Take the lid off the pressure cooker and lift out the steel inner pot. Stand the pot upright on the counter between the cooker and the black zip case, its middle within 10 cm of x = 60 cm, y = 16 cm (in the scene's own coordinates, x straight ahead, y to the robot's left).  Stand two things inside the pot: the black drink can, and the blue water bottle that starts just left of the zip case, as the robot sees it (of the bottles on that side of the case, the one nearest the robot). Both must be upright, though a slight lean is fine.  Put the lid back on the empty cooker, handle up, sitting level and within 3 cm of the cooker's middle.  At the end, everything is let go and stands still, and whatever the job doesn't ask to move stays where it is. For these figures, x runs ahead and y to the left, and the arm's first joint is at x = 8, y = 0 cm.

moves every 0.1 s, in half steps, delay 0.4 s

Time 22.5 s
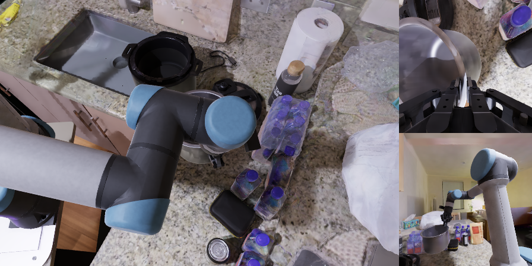C563 R510658319493595530523531408008

hold
hold
hold
R501510502
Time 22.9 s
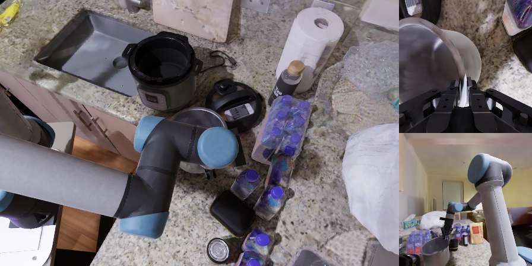C563 R507678319492595530523531408008

R501522502
R501524502
R503520493506500501491
R504520488508500502491
R504524481509500503491
R504526481509500503491
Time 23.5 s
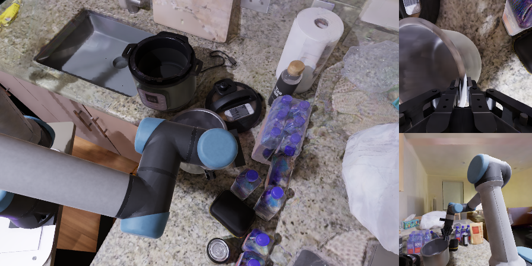C563 R507681320493595530523531408009

R505522482507500503491
R504512488506500501514
R501506494
R501500497500500500519
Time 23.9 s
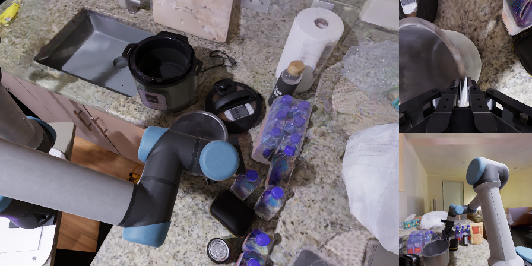C563 R507684318491594534522535409009

R501500497500502500509
R502490492500502500540
R502478489500500500540
R503468486500500500540
